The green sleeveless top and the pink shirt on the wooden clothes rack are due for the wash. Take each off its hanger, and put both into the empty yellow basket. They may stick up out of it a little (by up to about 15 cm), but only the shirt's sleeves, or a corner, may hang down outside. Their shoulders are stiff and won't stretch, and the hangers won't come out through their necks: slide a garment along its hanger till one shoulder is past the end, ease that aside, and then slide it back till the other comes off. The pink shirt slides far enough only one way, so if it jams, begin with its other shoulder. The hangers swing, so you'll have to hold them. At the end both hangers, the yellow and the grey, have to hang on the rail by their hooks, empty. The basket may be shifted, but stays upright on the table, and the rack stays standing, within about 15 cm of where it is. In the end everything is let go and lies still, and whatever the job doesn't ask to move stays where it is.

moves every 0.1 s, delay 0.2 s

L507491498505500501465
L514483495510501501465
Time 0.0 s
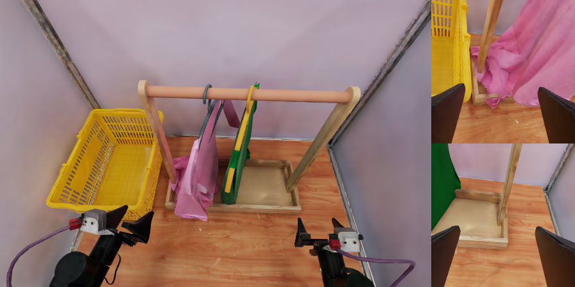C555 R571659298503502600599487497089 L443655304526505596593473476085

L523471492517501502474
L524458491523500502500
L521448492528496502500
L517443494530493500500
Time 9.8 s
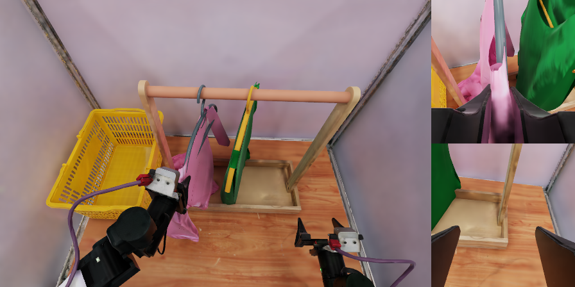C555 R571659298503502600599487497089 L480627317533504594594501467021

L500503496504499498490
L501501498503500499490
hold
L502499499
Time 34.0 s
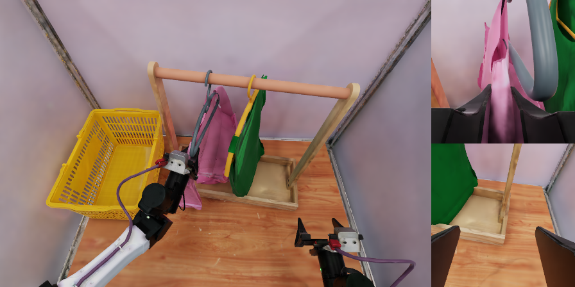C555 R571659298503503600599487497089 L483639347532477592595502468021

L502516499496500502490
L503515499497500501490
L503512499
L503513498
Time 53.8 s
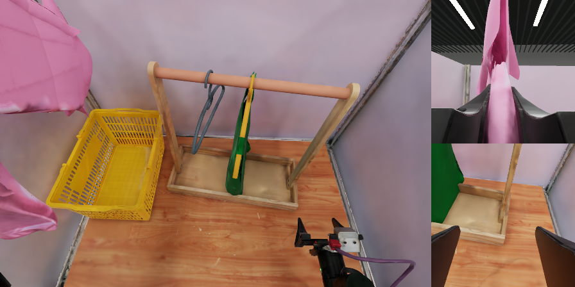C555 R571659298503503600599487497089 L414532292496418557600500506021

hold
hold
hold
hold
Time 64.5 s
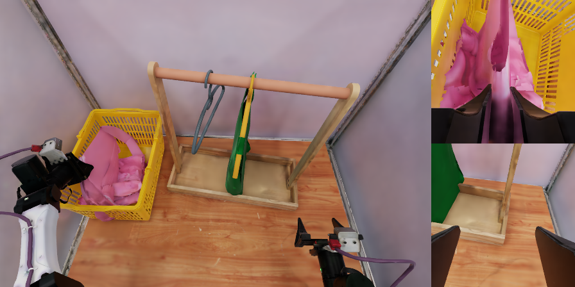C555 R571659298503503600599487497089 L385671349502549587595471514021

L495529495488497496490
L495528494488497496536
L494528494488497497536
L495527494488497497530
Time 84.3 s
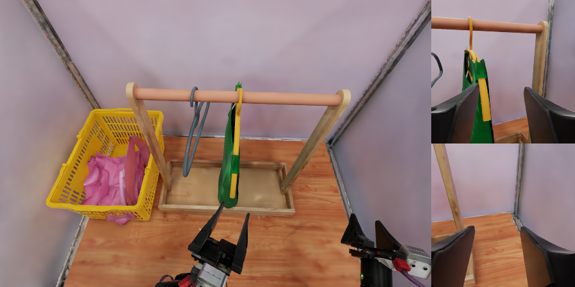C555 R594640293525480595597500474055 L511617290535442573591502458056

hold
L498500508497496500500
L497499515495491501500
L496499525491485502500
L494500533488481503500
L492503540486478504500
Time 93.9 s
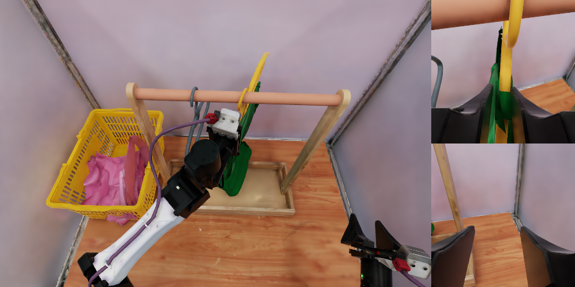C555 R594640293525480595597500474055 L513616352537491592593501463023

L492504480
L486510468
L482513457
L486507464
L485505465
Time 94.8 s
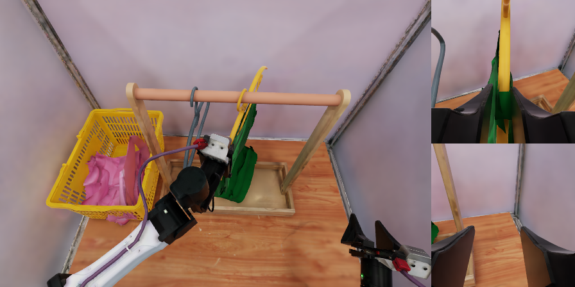C555 R594640293525480595597500474055 L508623336540493591592501460023

L484508472
L483510468
L482510466
L485514472
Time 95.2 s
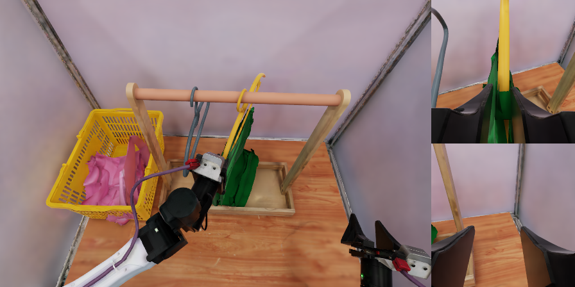C555 R594640293525480595597500474055 L504624328540490591592501460023

L484517469
L483519469
L485521475499497502490
L484524472499497502490
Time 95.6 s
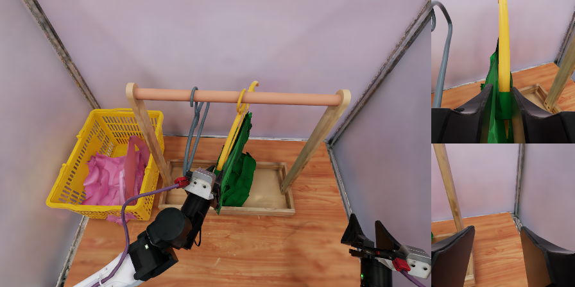C555 R594640293525480595597500474055 L500627317540489591591500459023

L483525472499497502490
L486525477499497502490
L486524476499498502490
L486524479499497503490
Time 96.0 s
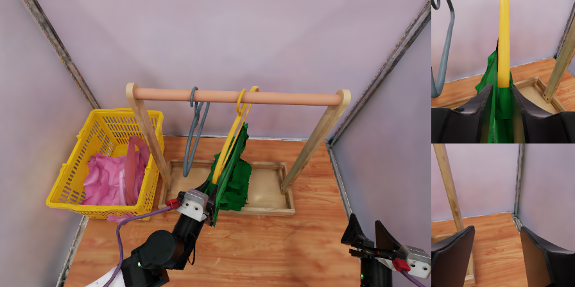C555 R594640293525480595597500474055 L497631310541488591591499459023

L487528478498497503490
L490524484498498504490
L491524488498497504490
L493526490499498505490
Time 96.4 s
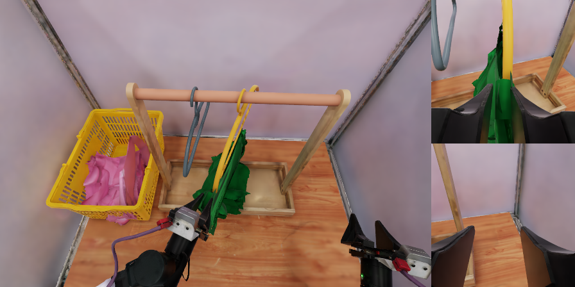C555 R594640293525480595597500474055 L493634303540486591591497460023

L494528489499498505490
L495528490499498506490
L495526492499498506490
L495526493499498507490
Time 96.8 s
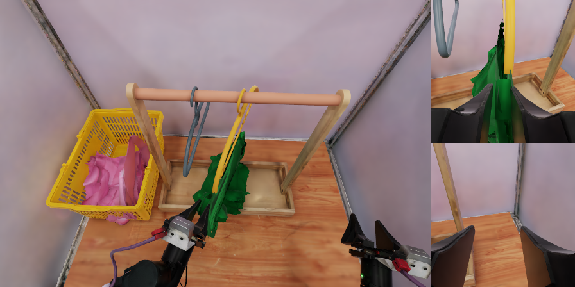C555 R594640293525480595597500474055 L492636301539484591592496460023

L495526493499498507490
L495527492499498508490
L497526494498499508490
L498524496498499508490
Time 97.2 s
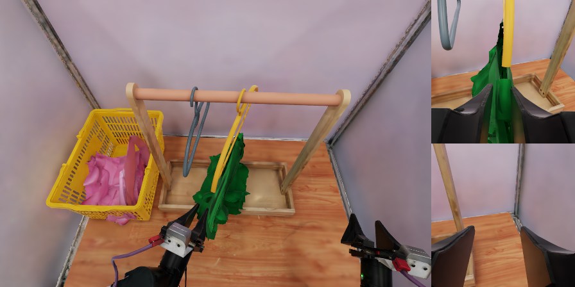C555 R594640293525480595597500474055 L491638299538482591592495461023

L498522498497499508490
L499522498497499509490
L499522498497499508490
L499522498497499508490
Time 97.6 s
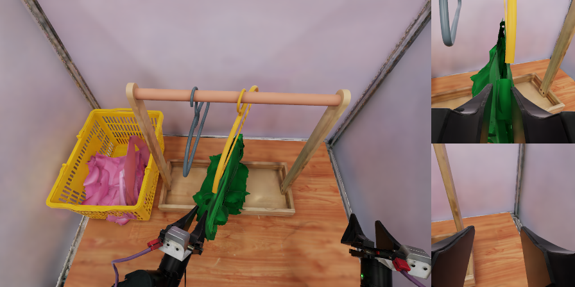C555 R594640293525480595597500474055 L490638298538481591592495461023

L500521499497499508490
L500517499498499508490
L500512500498499506490
L501508500499500504490
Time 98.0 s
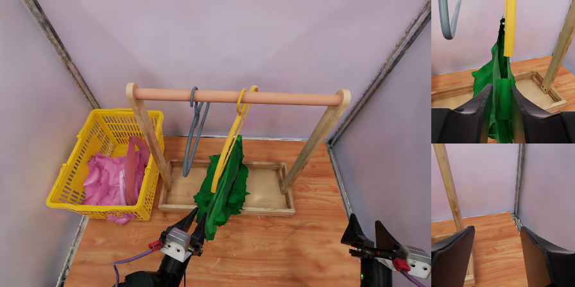C555 R594640293525480595597500474055 L490642298538485591592498461023

L501504501
L501501500
hold
L501498500
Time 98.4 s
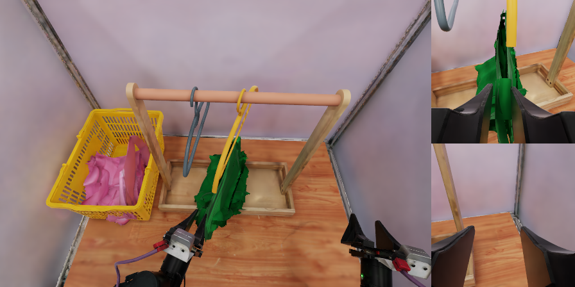C555 R594640293525480595597500474055 L490644298538487592592501462023

L501498500
L501498500
L501498500
L500498500
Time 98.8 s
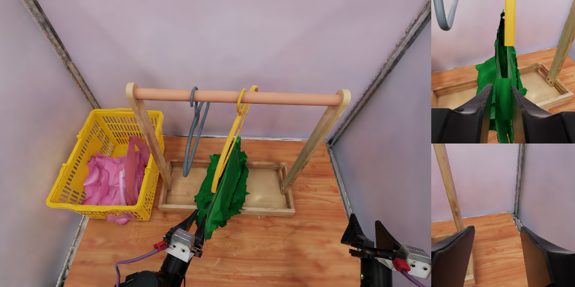C555 R594640293525480595597500474055 L490644298538487592592501462023

L501498500
L501498500
L501498500
L501498500
L500498500
L500498500
L501498500
L501498500
L499496492501506499490
L498494484501511499490
L496492473501518499490
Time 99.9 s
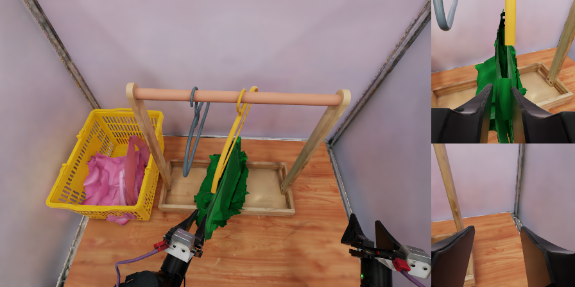C555 R594640293525480595597500474055 L490644297540486591592501460023

L495491465501524499490
L498492460501528500490
L501496458500530501490
L504488459502530501490
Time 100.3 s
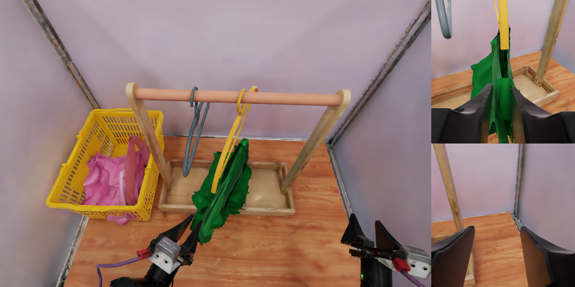C555 R594640293525480595597500474055 L486638290553480583584499446023

L504478460503529500490
L502458467505525496490
L497436473507520491490
L491417477508516485490
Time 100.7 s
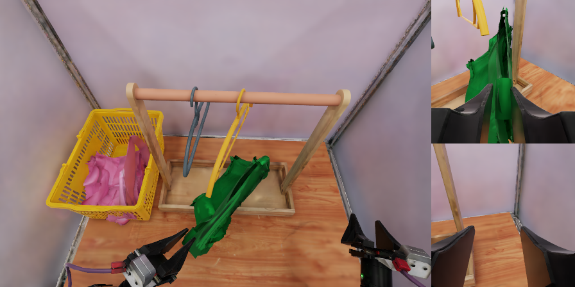C555 R594640293525480595597500474055 L486634279573478565567502426023

L486409481509513482490
L485409482510512481490
L484412483510510482490
L482414483510509482490
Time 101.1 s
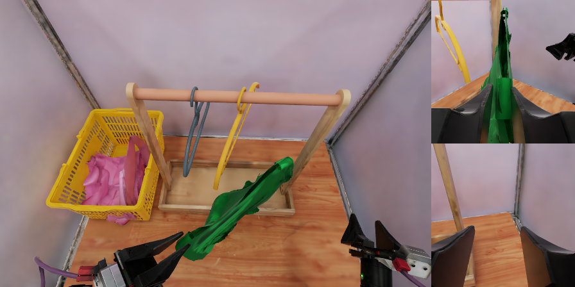C555 R594640293525480595597500474055 L483611274576463553557502418023

L479413483510507481490
L473411484510505479490
L477433487507503483490
L474432488508502481490
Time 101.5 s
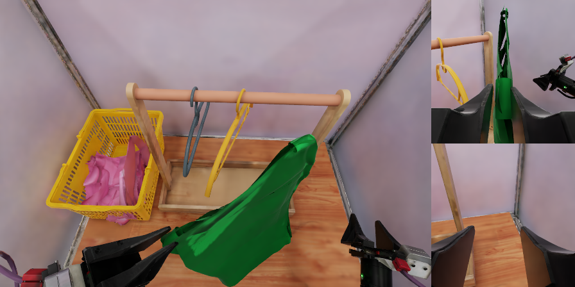C555 R594640293525480595597500474055 L479587270573447542551502414023

L472428488508501480490
L469416486510501478490
L471430488509500481490
L468430486509500480490
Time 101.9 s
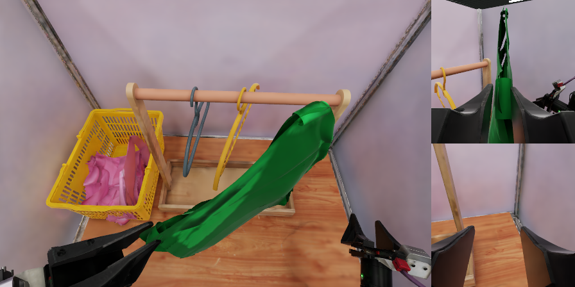C555 R594640293525480595597500474055 L476573269568437539551501414023

L466430486510500480490
L461419485512498477490
L466436488510498481490
L464439488511496481490
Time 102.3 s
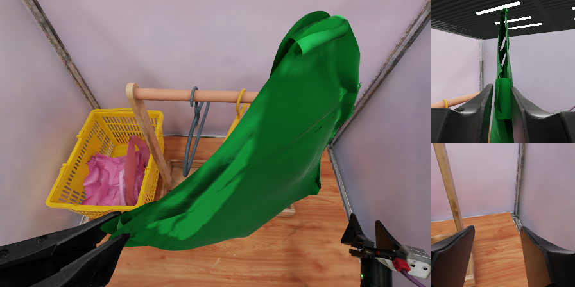C555 R594640293525480595597500474055 L469552265555423532550500413023

L459445489512492481490
L452439488514489478490
L447444488515486477490
L445451489516483478490
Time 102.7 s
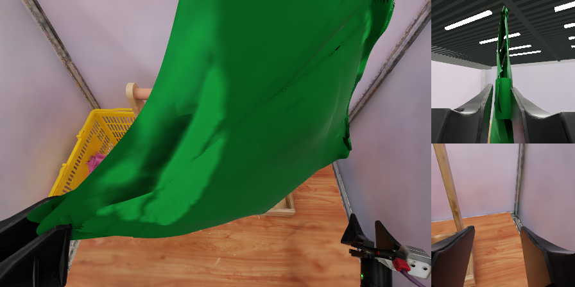C555 R594640293525480595597500474055 L463539263543413526553500415023

L444459490515481480490
L445464490515479482490
L449470491514478485490
L453475492513477488490
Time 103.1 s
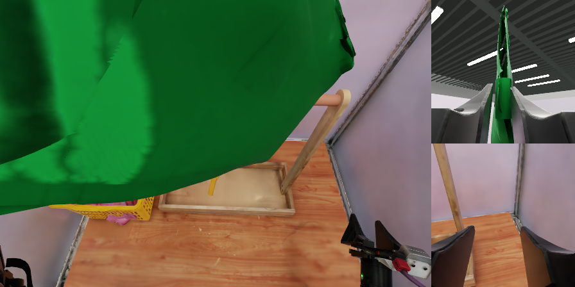C555 R594640293525480595597500474055 L450527263522404520568500426023

L460482496510476492490
L466487498507478494490
L471491500504480497490
L474494502503480498490
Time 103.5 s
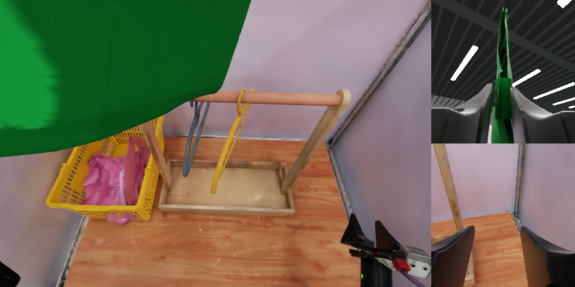C555 R594640293525480595597500474055 L436521263506401511588500453023

L483496501501488499490
L487497502500491499490
L489497503499492499490
L487497504499489499490
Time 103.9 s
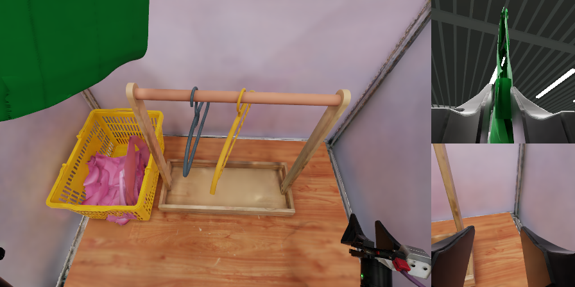C555 R594640293525480595597500474055 L431520263503401510595500470023

L490498502499493499490
L492498502499495499490
L492498501499495499490
L491498502499493499490
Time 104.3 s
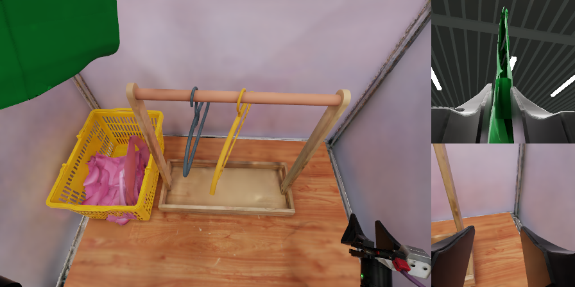C555 R594640293525480595597500474055 L428520265502401510598500483023

L490498503499492499490
L491498503499492499490
L493498502500496499490
L496498500
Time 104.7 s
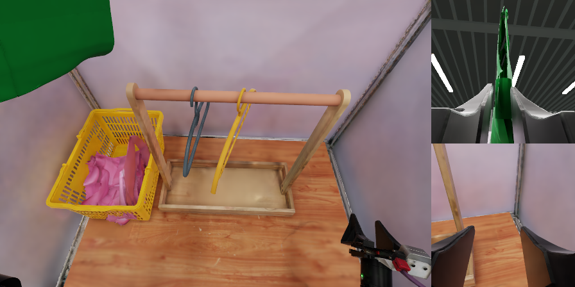C555 R594640293525480595597500474055 L426520266502401511600501492023

L497498498
L498498497
L498498498
L498498498
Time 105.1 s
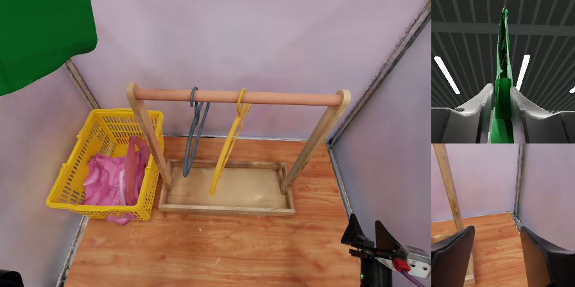C555 R594640293525480595597500474055 L425520266502400510600501494023

L498498499
L499499499
L499500502
L499501505497500499490
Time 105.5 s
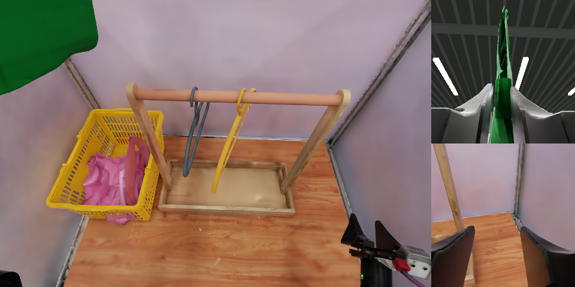C555 R594640293525480595597500474055 L425519264501400508600501493023

L499501505497499499490
L499501503
hold
hold
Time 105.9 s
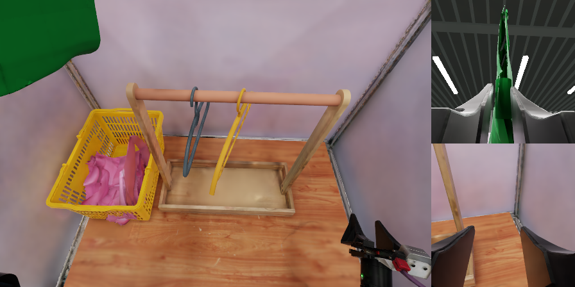C555 R594640293525480595597500474055 L425519266501401511600501492023

hold
L499500498
hold
hold
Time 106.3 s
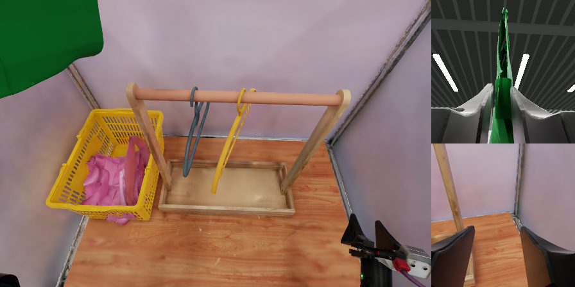C555 R594640293525480595597500474055 L425520266501401511600500493023

hold
hold
hold
hold
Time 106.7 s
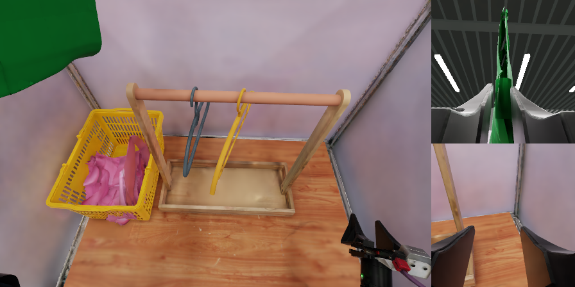C555 R594640293525480595597500474055 L425519266501401511600500494023

hold
hold
hold
hold
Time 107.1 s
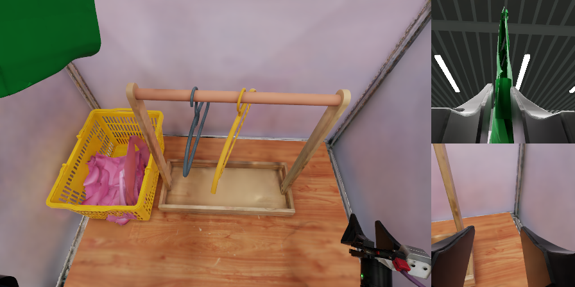C555 R594640293525480595597500474055 L425519265501401511600500494023

hold
hold
hold
hold
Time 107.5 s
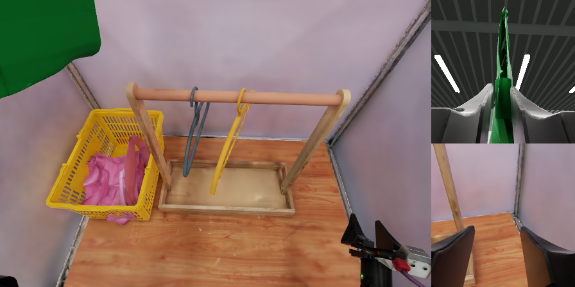C555 R594640293525480595597500474055 L425519265501401511600500494023

hold
hold
hold
hold
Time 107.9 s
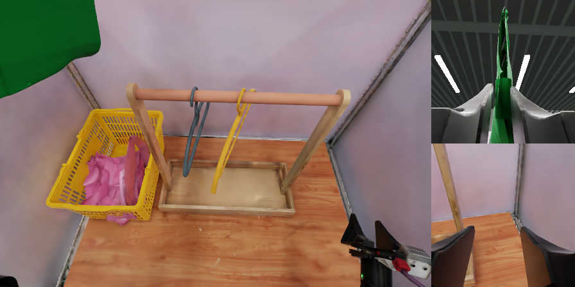C555 R594640293525480595597500474055 L425519265501401511600500494023

hold
hold
hold
hold
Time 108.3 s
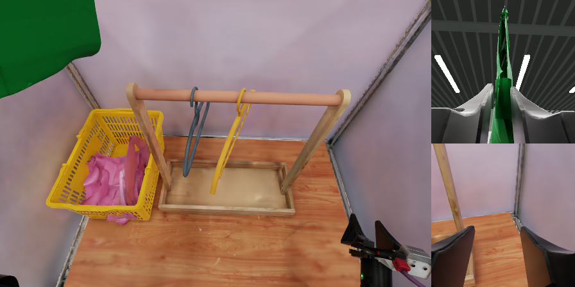C555 R594640293525480595597500474055 L425519265501401511600500494023

hold
hold
hold
hold
hold
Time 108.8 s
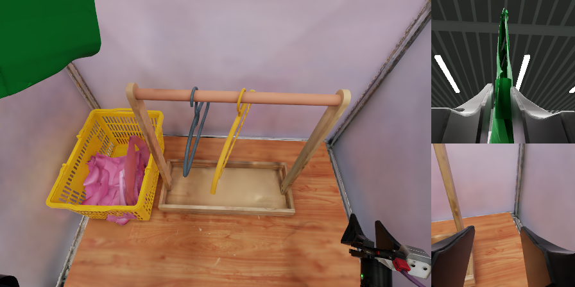C555 R594640293525480595597500474055 L425519265501401511600500494023

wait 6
L493507513495498500490
L487514525491496500490
L487513525491497500490
L488515527489500500490
L489517528487502500490
L485521534485499500490
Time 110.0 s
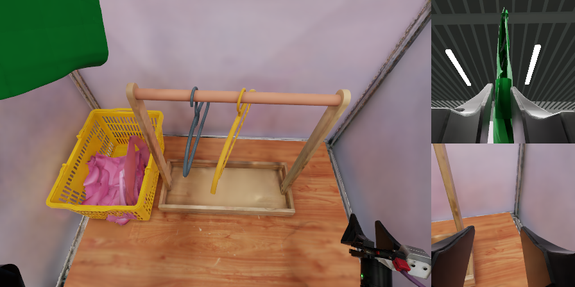C555 R594640293525480595597500474055 L420523273498402518600498501023

L489517529487500500490
L489518531486501500490
L488519532485500500490
L483522537484498500490
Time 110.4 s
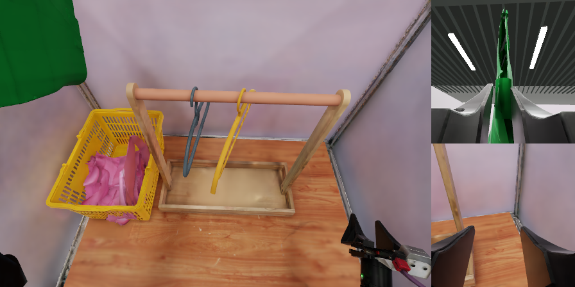C555 R594640293525480595597500474055 L416528282497405531600498504023

L487519530487499500490
L486521533486499499490
L485523535485499499490
L484525536484498499490
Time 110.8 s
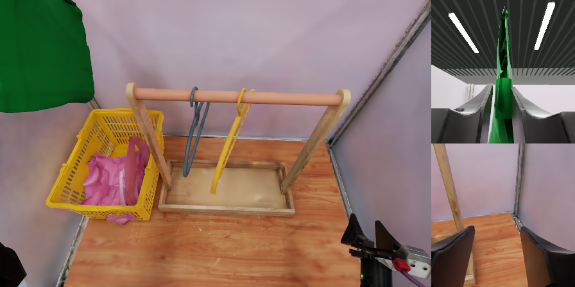C555 R594640293525480595597500474055 L411534292496410543600499508023

L487521528487498499490
L487523529486499499490
L486526530485500499490
L485529532484500499490
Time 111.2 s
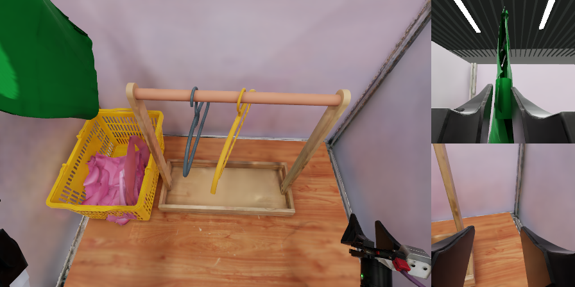C555 R594640293525480595597500474055 L407541303494418556600498509023

L489522523488500499490
L491524523488502499490
L491526524487503500490
L490530526485503500490
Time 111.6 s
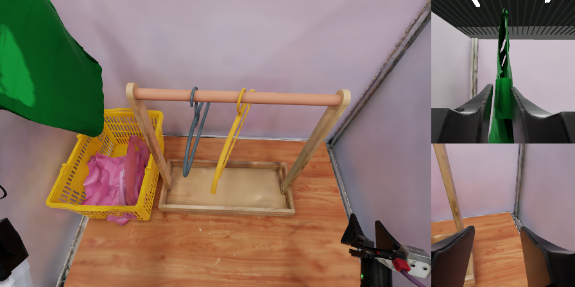C555 R594640293525480595597500474055 L403551314493428569600499508023

L492523521489503500490
L493527521488504499490
L494530520489504500490
L494533521488504500490
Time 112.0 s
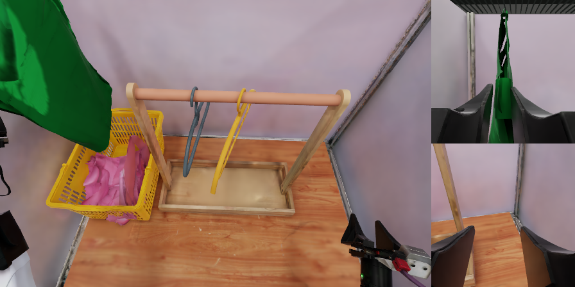C555 R594640293525480595597500474055 L400560322495439579600499506023

L495525515491504500490
L496526513491503501490
L496527512492503501490
L497533514491503502490
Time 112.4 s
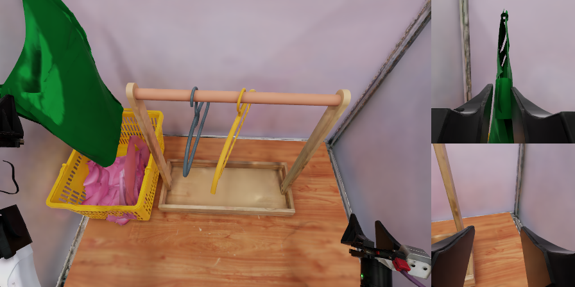C555 R594640293525480595597500474055 L398571329497450587600497502023

L498524508494502502490
L501524505495501504490
L503524502496501506490
L504530503495501507490
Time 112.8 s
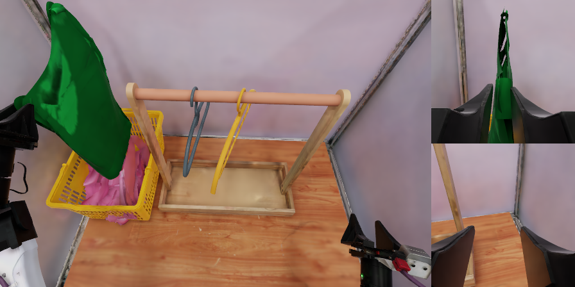C555 R594640293525480595597500474055 L397582335499459591600495499023

L505518499498500507490
L509515496500500509490
L514515493501499511490
L518520492501499512490
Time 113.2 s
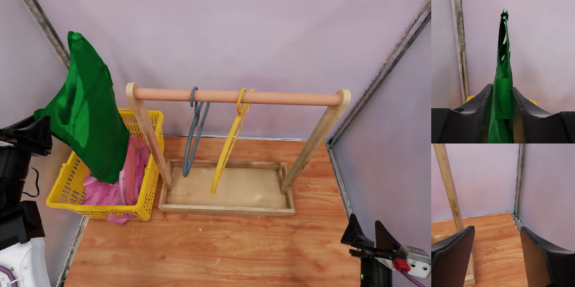C555 R594640293525480595597500474055 L396596339499470595600495499023

L515508491504499512490
L512507492505497512490
L511508493506496513490
L514515493505496514490
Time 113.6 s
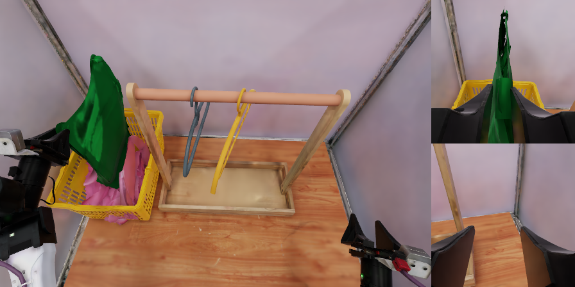C555 R594640293525480595597500474055 L401609339503478597600500497023

L510507493506496512490
L510507494505495513490
L511509495505495514490
L516515495504495515490
